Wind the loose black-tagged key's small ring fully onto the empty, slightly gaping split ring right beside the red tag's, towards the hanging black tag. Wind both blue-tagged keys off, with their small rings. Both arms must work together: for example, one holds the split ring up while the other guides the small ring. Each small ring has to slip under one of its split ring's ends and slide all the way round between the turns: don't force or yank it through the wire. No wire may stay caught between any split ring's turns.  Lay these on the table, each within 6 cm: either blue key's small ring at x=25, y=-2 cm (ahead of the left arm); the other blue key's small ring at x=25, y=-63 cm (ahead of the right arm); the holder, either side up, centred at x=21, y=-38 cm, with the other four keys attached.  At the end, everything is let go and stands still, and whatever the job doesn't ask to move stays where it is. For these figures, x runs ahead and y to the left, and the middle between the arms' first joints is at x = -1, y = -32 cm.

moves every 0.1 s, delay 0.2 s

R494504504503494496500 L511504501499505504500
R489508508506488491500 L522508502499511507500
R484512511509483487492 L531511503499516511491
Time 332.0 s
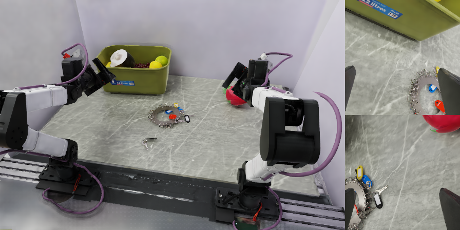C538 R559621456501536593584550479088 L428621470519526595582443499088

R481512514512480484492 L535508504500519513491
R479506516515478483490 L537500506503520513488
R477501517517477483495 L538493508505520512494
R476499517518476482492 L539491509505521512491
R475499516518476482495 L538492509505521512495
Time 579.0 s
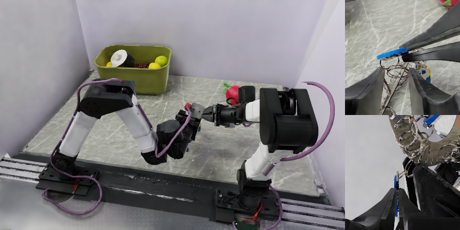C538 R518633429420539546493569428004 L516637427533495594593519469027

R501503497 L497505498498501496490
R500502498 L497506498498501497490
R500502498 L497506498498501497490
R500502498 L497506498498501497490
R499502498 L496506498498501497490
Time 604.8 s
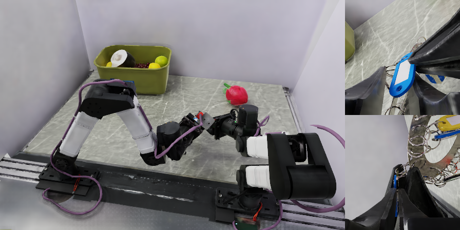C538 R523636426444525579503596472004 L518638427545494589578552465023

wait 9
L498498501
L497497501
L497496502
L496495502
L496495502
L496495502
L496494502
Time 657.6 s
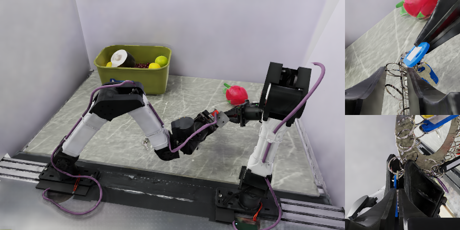C538 R540636432416535542512587452004 L534638431555492583572555458023

R500497507497503500497 L498502499
R499496507498503500497 L499501499
R499495507 L499502498
R499496506 L499502498
R500496505 L499502497
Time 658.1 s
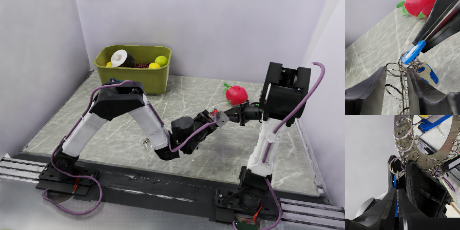C538 R540636433417536542510584447003 L534638432555492583572555458023

R500496504 L499502496
R500497503 L500502496
R500497503 L500502496
R500497503 L500502496
R500497503 L500502496
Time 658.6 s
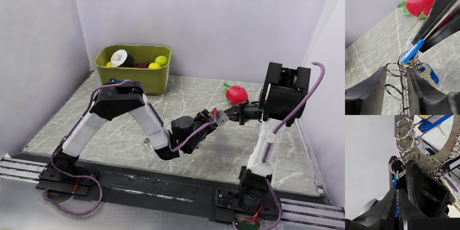C538 R539636433417536542509583446003 L533638432554491584572555459023

R500497503 L500502496
R500497503 L500502496
R500497503 L500502496
R500497503 L500502496
R500497503 L500502496
R500497503 L500502496
R499497502499502500497 L500502496500500502506
R498496500496503501497 L500502496
R496496499494504502497 L500502496500500502509
R495496497493504503497 L500502495
R495496498494504504497 L500502495500500502514
R495496498494503504497 L500502495
R494496498494502504497 L503502494
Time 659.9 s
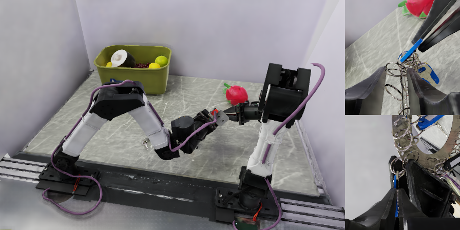C538 R539636433418538543506581441003 L533638433553492584573555460026

R491497495492501505497 L509500492501507501493
R489497493491500506497 L512499490501509501493
R488496493490500507497 L513499490501509500495
R487496492489500508497 L512498491501508500500
R486495492489500508497 L511497492501507499500
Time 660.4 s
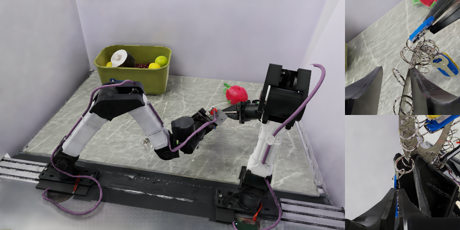C538 R541635435420539546503579438003 L530639434547493588575556464031

R487496492491499507497 L509497494501506499500
R487497492493498506497 L506497496501504499500
R488497491494498505497 L504497497500503499500
R488498491495497505497 L502498498
R488498491495497505497 L501498499
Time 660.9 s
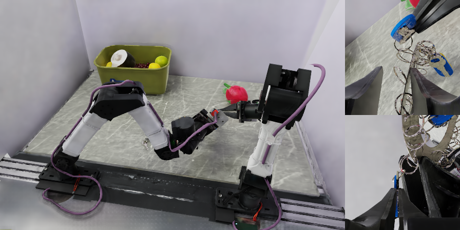C538 R541635436420539546498575434003 L532639433552493585572557460031

R488497491495497505497 L500498499
R488497491495497505497 L499498500
R490497492496498504497 L499498500
R494497494498499504497 L499498500
R497496497 L500497500
